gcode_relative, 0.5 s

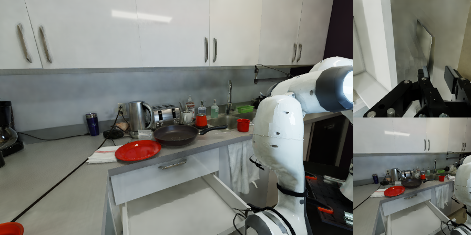R 451 323 -273, 64 -30 -70, -56 43 -70, 29. Camera 359 716 375, 51 -83 -23, -86 -51 -6

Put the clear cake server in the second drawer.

G91 G1 X-5.0 Y-29.5 Z78.6 A0.6 B10.9 C-4.3 S27.8
